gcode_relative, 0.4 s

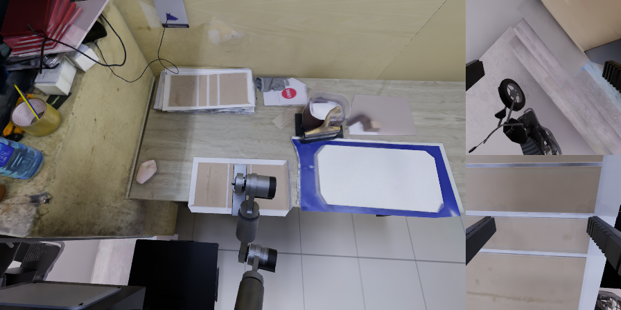R 367 -368 52, 9 -1 -100, -100 0 -9, 72. L 339 477 339, 31 0 -95, -63 -74 -21, 92. Camera 216 -367 886, 35 4 -94, 4 -100 -2

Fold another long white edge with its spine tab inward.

T1 G91 G1 X-36.3 Y3.7 Z-16.9 A0.5 B-0.7 C0.1 S73.0
